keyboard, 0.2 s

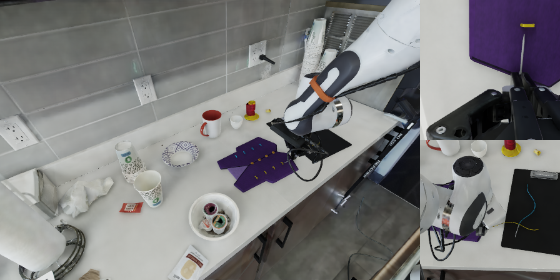R 303 611 583, 0 100 -1, -50 1 87, 6. Camera 631, -4 65 76, 100 6 0

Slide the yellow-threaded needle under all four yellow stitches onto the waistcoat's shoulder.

-
